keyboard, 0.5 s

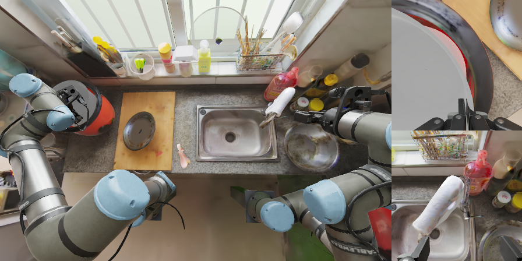R 371 567 201, -1 87 50, 100 1 0, 87. L -597 748 258, -15 99 -1, 68 10 -73, 5. Camera 998, -4 97 24, 100 4 0

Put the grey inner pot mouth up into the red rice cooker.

L> f6 x5
